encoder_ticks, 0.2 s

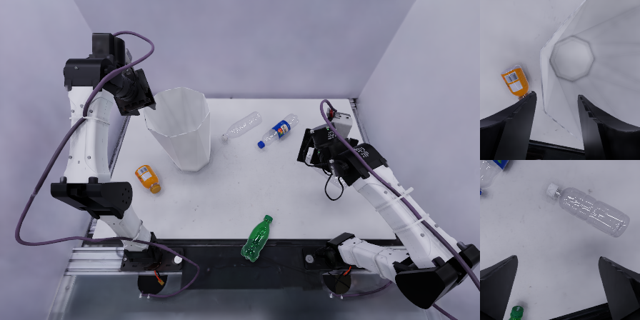R joints 27 65 67 -55 30 33, 269 -246 236, 69 -22 -69, -30 -96 1, 93. L joints -1 103 131 -81 -4 -20, 387 302 338, 59 8 -80, 31 -94 14, 50. Camera -111 9 854, 51 0 -86, 0 -100 0
2351,2792,2813,1418,2393,2426,93,2035,3220,3533,1122,1997,1818,50

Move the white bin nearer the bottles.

2351,2792,2813,1418,2393,2426,93,2049,3255,3583,1086,1981,1824,50
